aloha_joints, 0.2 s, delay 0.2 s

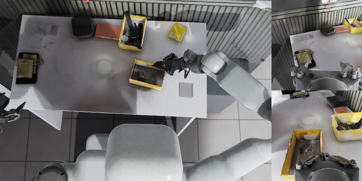R joints 22 28 -77 96 59 -11 -37, 493 -89 35, 17 73 -66, 97 -23 0, 2. L joints 135 -47 -112 -123 -52 35 48, 296 442 189, 73 -33 -60, -39 -92 2, 89. Camera -1 -24 1430, 26 1 -97, 2 -100 0
[2.355, -0.826, -1.947, -2.146, -0.914, 0.617, 0.843, 1.00, 0.379, 0.482, -1.341, 1.679, 1.035, -0.197, -0.638, 0.02]

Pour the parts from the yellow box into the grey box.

[2.355, -0.826, -1.947, -2.146, -0.914, 0.617, 0.843, 1.00, 0.548, 0.439, -1.318, 1.755, 0.885, -0.305, -0.791, 0.00]
